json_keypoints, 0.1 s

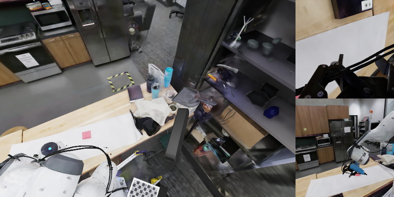R 386 241 187, 34 46 -82, 46 68 58, 67. Camera -149 -203 1116, 45 -35 -82, -62 -78 0
{"arm": {"points": [345.0, 185.2, 285.1, 366.4, 211.3, 162.0, 406.0, 270.2, 212.0]}}

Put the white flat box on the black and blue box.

{"arm": {"points": [353.3, 145.9, 294.6, 375.2, 174.5, 172.2, 417.2, 230.2, 223.3]}}
